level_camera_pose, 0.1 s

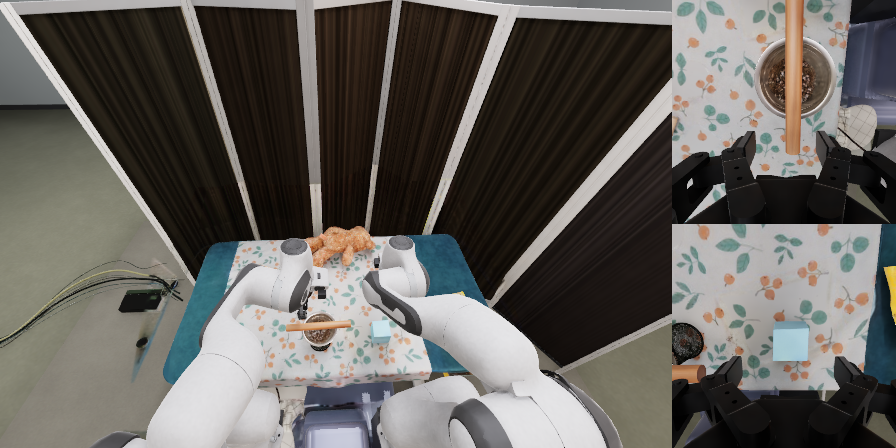R 188 891 478, 0 100 -1, 100 0 4, 85. L -104 841 424, -1 100 0, 7 0 -100, 55. Camera 1131, 1 71 70, 100 -1 0
R547723369500600499600500504085 L474710356499600500507500400055

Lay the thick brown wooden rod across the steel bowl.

L474711356500600500508500400055
